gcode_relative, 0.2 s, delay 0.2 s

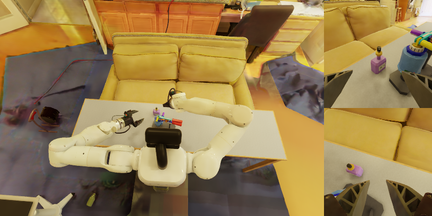R 453 -40 454, 48 15 -86, 31 -95 0, 26. L 392 194 363, 61 -67 -42, -74 -67 0, 79. Camera -164 -8 1500, 49 3 -87, 6 -100 0

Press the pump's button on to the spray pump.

M2
